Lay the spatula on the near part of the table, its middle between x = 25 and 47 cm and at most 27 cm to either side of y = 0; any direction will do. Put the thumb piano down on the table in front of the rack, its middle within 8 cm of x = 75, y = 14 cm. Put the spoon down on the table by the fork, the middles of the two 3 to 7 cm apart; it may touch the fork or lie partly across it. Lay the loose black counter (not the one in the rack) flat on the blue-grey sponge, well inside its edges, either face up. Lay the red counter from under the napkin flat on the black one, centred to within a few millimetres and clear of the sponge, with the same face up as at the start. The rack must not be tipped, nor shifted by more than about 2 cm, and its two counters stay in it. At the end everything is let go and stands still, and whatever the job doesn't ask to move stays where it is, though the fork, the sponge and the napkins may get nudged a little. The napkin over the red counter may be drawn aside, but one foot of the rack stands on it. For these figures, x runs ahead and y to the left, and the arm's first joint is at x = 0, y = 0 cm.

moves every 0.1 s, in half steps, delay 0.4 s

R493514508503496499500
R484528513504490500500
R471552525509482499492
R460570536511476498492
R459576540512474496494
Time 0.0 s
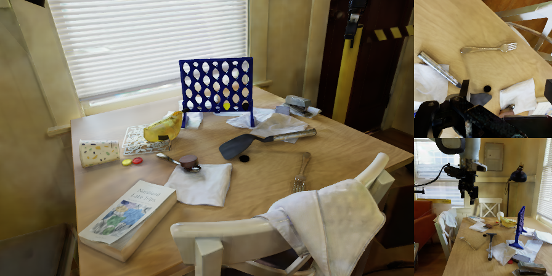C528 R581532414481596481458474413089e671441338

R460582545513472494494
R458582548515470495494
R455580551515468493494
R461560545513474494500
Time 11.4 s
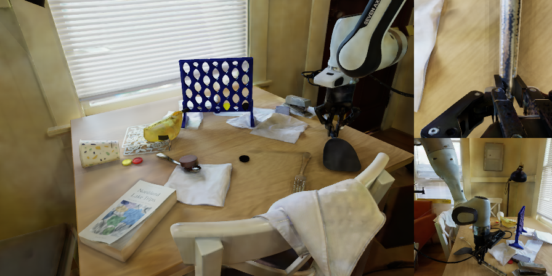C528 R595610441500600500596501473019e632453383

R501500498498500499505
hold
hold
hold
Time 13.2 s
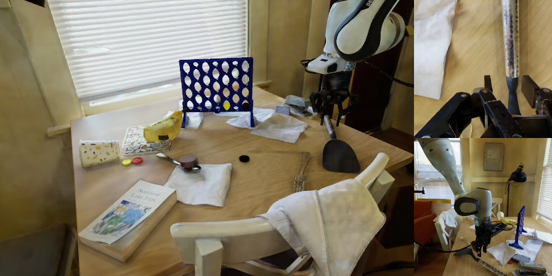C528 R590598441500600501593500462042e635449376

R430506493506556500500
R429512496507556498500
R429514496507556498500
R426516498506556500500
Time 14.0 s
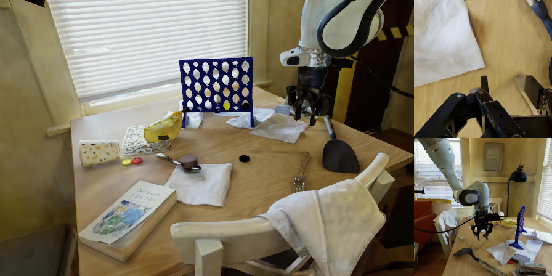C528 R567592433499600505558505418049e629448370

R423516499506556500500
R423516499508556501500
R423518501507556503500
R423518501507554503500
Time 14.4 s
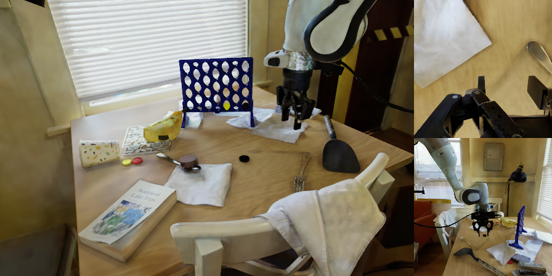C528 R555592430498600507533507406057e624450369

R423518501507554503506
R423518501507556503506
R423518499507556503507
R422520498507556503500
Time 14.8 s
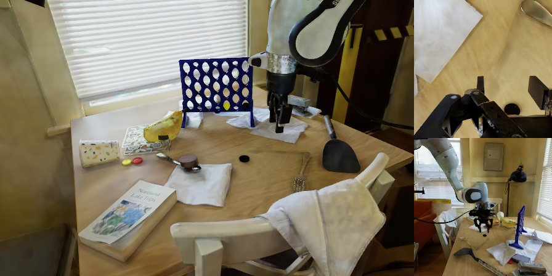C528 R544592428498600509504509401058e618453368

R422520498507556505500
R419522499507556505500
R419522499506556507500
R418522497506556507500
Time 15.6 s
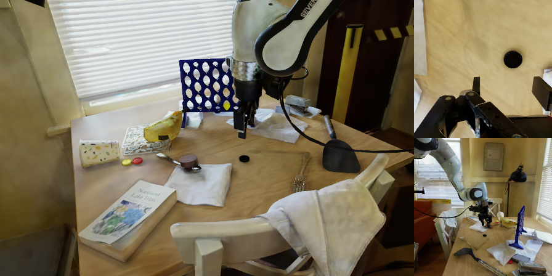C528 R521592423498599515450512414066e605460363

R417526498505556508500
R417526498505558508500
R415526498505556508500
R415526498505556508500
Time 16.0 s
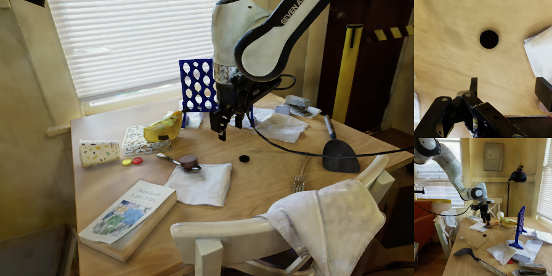C528 R509591420498598518428511432072e599465360

R415528498505556508506
R415530498507556509506
R438530504506540507500
R442536506506536507500
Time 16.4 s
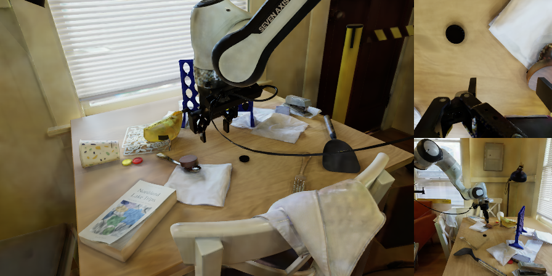C528 R498591417498598519411507455074e593471357

R450538507504534506500
R458536510505528504500
R467542509504522501500
R475546510504516501500
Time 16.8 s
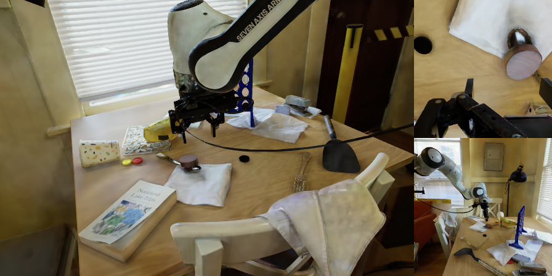C528 R487591415498598522403503478080e587478354

R481550510502514501500
R485548511502512501500
R489542511502508501500
R492540510503506499500
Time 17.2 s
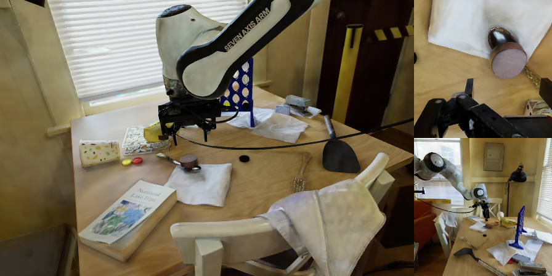C528 R482593414498597523400501491080e584484353

R496542511
R498544510
R500542511
R500536511
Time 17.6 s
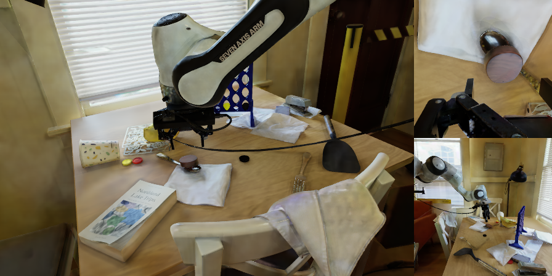C528 R480596414499597524400500495080e582487353

R498530510
R498526510
R498526510
R498524510
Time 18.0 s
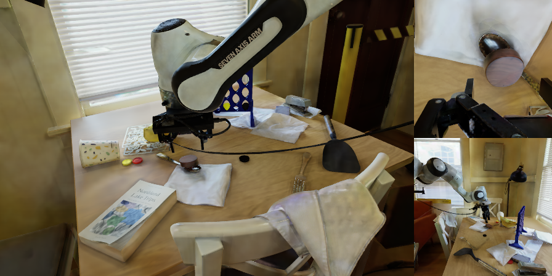C528 R480599414499597524400500496080e581489353

R497518507
R495510507
R496502505
R497496503
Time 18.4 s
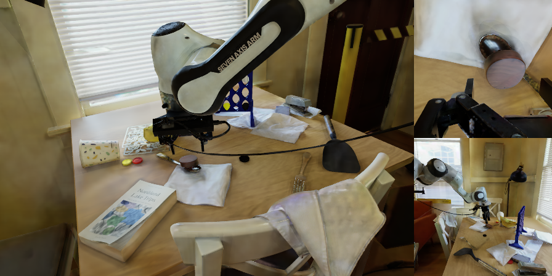C528 R480601414500597524400501496080e581491353

R498496499
hold
hold
hold
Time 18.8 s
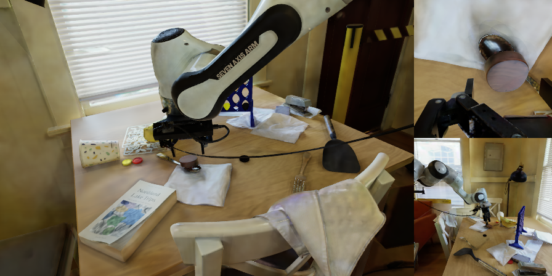C528 R480603415500597525400501497080e580493354

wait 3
R503500497
R503512499
R502524501
R501536503
R500548506
R497548507
R495546509
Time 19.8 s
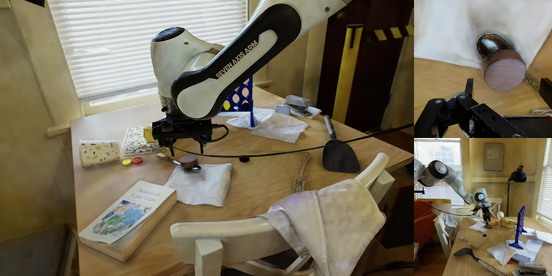C528 R479603415500597525400500497080e580493354

R493530508
R491516507
R489508506
R490504505
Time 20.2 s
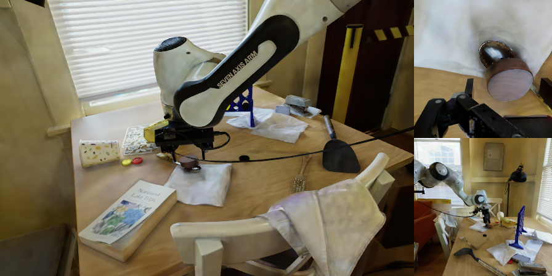C528 R480608415500597524400501497080e579495354

R490504505499500502460
R492504505499500502460
R492504505500500500460
R494504504500500500460
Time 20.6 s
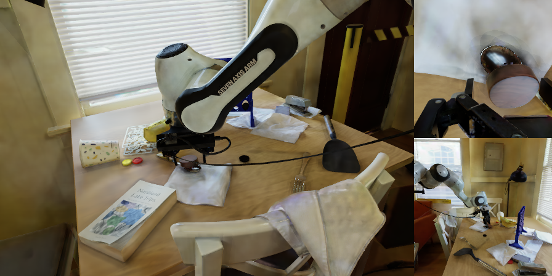C528 R480611416500597524400501497080e579497355

R497504501500500500460
R500504500500500500460
R503504499501500498460
R503504499501500498460
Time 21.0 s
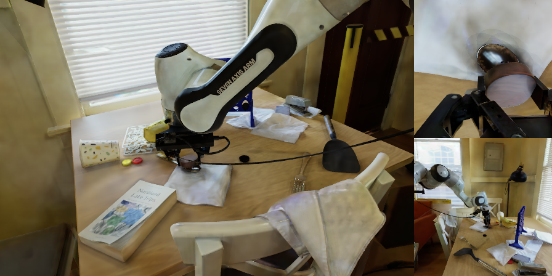C528 R479611416499597524400500497056e579497355

R503504499
R503504497
R503504497
R503504497
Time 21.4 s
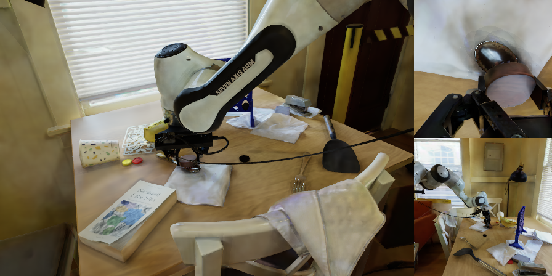C528 R478611416499597524400500497055e579498356

R504486500
R504468500
R521440519499492497490
R534410539499484497490
R554412561499476497490
R575422573497470497490
R587442576497466497490
R573458551498472499490
R571470544499470502490
R567474543499466502490
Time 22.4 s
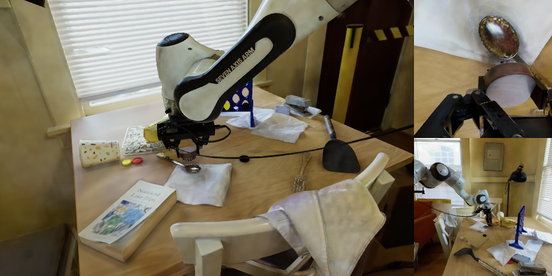C528 R480605422498597524400500491055e580495357

R573474549499462502490
R564472539499470502490
R563478541499472502490
R557486535501472503490
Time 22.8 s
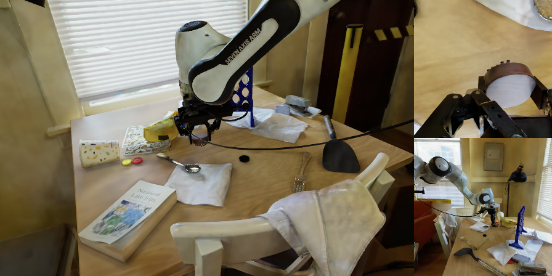C528 R488602434496597523402501479055e583488363

R553492531501472503490
R543490521501476503490
R533494508501482503490
R522496498501486503490
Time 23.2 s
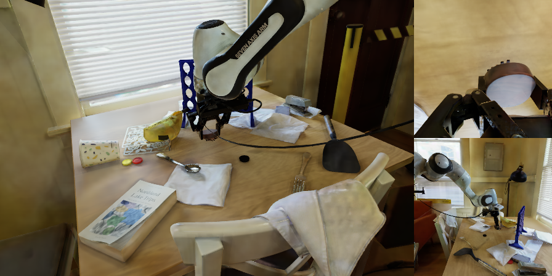C528 R496603443493597522406501467055e586485368

R516498491504490501490
R514500492504492501490
R512500496504492501490
R511498500504492501490
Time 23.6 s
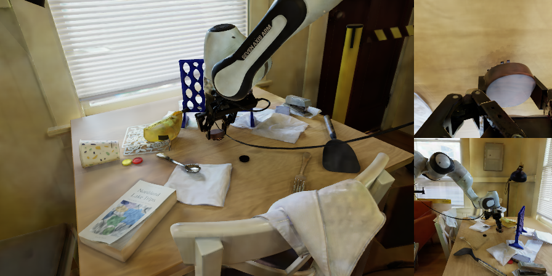C528 R501606448491597521408500460055e588485372

R508498501504492501490
R508500501504492501490
R507500503503492503490
R505498504505492504490
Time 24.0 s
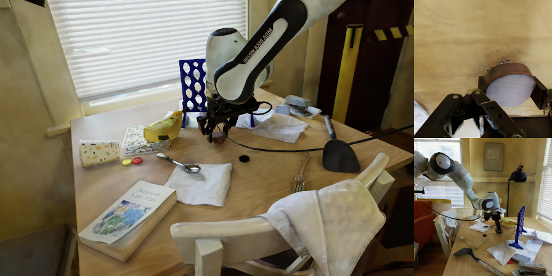C528 R501609447491598520409500459055e588485372

R507496503503492503490
R508496501504494501490
R511496500504494501490
R511496500504494501490
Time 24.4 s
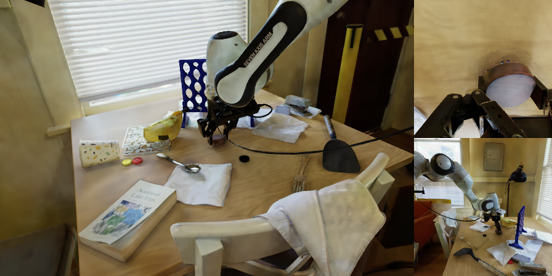C528 R501611446491598520409500458055e587486372

R511496500504494501490
R511496500502494501490
R511494498
R512494496
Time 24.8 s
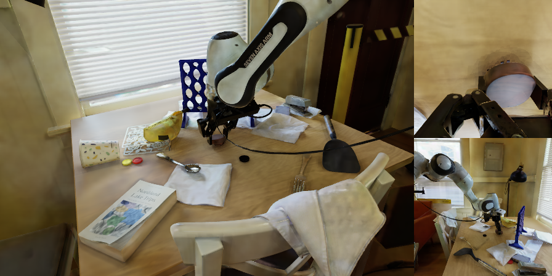C528 R501611447490597521409500458055e588486373

R510494495
R510494495
R506494496
R501494496
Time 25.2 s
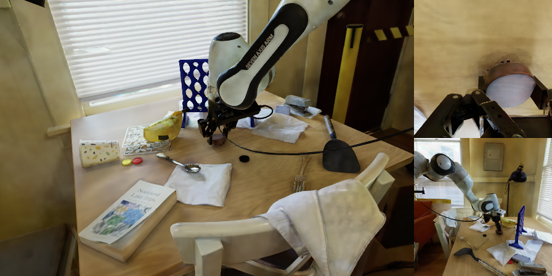C528 R501611447489597522410500456055e588486373

R499494497
R496494499
R496494500
R496494500
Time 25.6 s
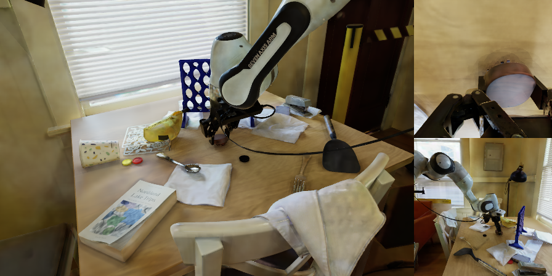C528 R503611447489597522410500456055e588485373

R497494501
R497494501
R497496501
R499496502
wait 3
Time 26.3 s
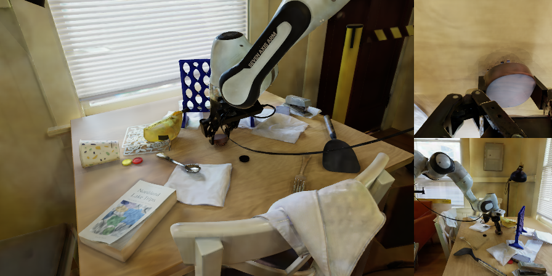C528 R503610447489597521410500455055e588485373

hold
hold
R497500501500500500520
R497500501500500500520
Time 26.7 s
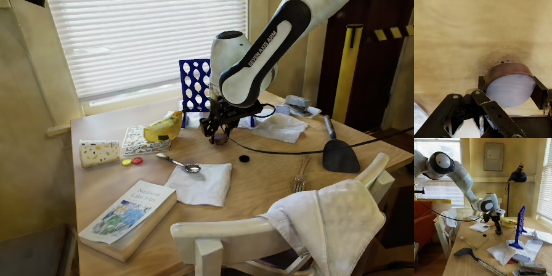C528 R503610447489597521410500456055e589484373

R497500501500500500520
R497500501500500500514
hold
hold
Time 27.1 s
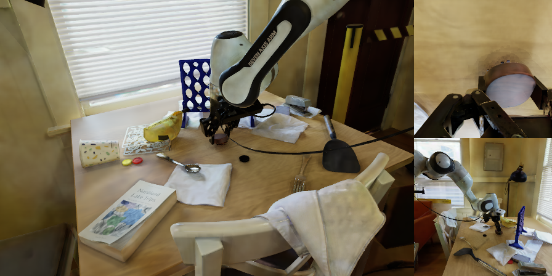C528 R503610447489597521410500456058e589484373

hold
hold
hold
hold
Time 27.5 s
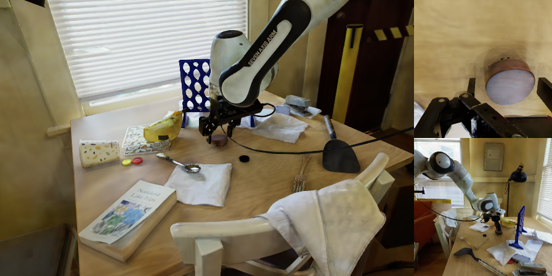C528 R503610447489597521410500456075e589484373

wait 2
R499486502
R499470502
R489436494501498498500
R484406485501494498500
R463410469501486498494
R449426453499478497494
R438450442500474496495
R430478437500472496495
R425494439499472497495
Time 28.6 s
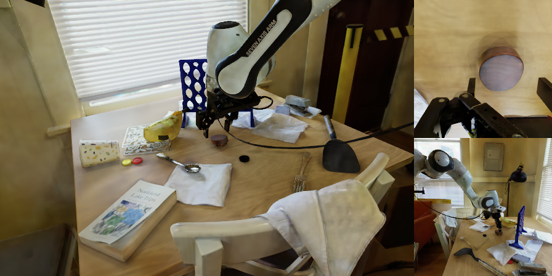C528 R500602446489597521411499454075e590482372

R420504442501470498500
R439512464501478498500
R436518467503478499495
R431520463503476499495
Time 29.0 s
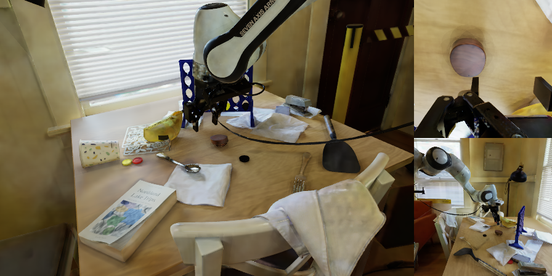C528 R491593438487598518417500444066e590479369

R419518454501472498500
R419532454501474498500
R427544461503476499500
R438552472503480499500
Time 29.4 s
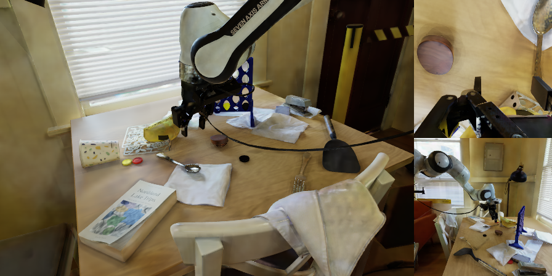C528 R482593430486598515424499435061e588483369

R454546485504486500500
R468546494504492500500
R479542498
R485540499
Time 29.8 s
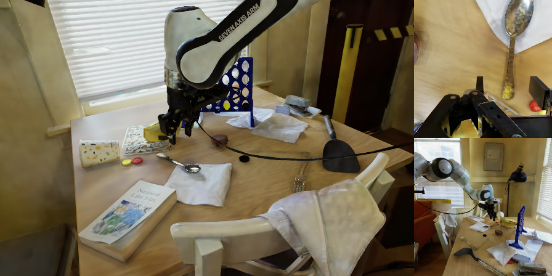C528 R473595423485598512433499426059e585489369

R487538499
R487534499
R487526499
R487526499
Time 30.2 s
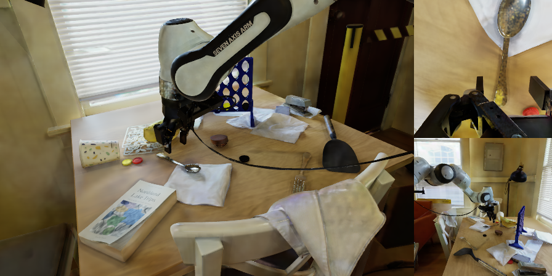C528 R470600422485598512435500424059e582495369

R487526501
R487530501
R487526501
R487520501
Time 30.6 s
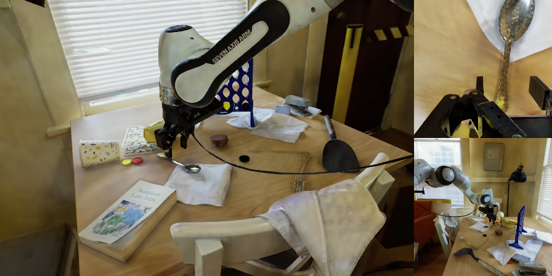C528 R470604421486598512435500424059e582497369

R487516501
R487512501
R487512501
R487512501
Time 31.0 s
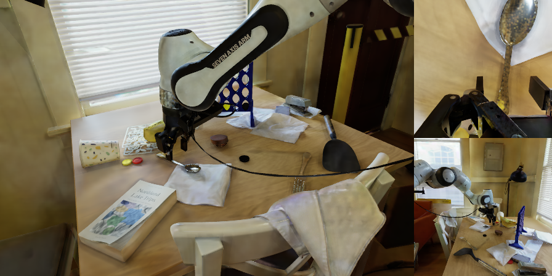C528 R470606421486598512435501424059e581499369

R487512501
R489510500
R494506500
R496500499
hold
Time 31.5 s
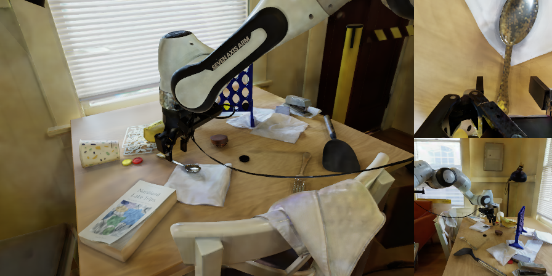C528 R469607422486598513436501423059e581500369

R500496500
hold
hold
R504498500
